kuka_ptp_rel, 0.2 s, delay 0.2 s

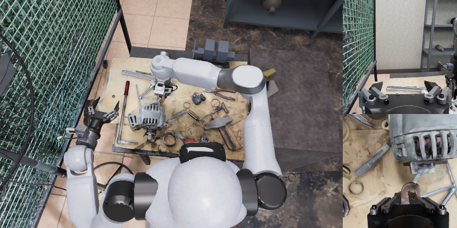R joints -147 -88 102 69 5 15 -74, 503 94 62, 1 4 -100, 17 98 5, 16. L joints 99 -63 -72 -135 -42 35 21, 420 328 237, 93 -26 -26, -26 -97 3, 90. Camera -37 57 1161, 38 0 -93, -4 -100 -1

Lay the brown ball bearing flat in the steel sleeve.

R: PTP_REL {A1 0.11, A2 0.08, A3 -0.10, A4 0.09, A5 0.05, A6 -0.01, A7 0.07}
R: GRIP(0.0)
